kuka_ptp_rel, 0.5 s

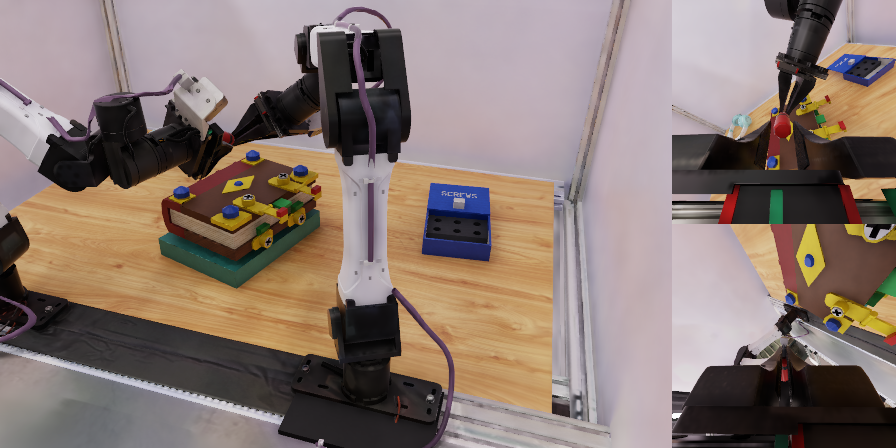R joints 28 97 87 -54 -45 60, 255 -12 240, -6 77 -64, -39 -60 -69, 6. L joints -81 78 41 41 -62 34, 208 -3 259, 94 -33 2, -27 -81 -51, 35. Camera -556 -440 623, 81 26 -52, 30 -95 0

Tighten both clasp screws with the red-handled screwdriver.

R: GRIP(0.0)
L: PTP_REL {A1 2.50, A2 1.37, A3 -0.65, A4 0.91, A5 2.47, A6 -0.62}
L: GRIP(35.6)
